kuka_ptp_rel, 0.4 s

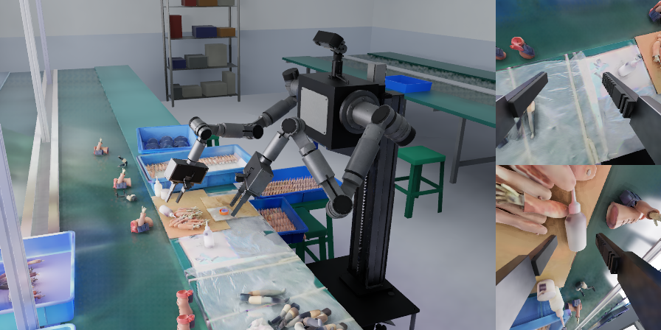R joints 159 -111 -87 -32 -27 81 -92, 620 -154 75, 42 -16 -89, 87 34 35, 45. L joints -128 -74 123 -123 -26 112 -32, 517 313 229, 52 -15 -84, -25 -97 1, 62. Camera 943 1614 869, -32 -88 -34, -94 34 0

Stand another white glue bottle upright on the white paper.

R: PTP_REL {A1 0.29, A2 0.58, A3 0.22, A4 2.80, A5 0.20, A6 -2.39, A7 0.02}
R: GRIP(44.8)
L: GRIP(61.1)
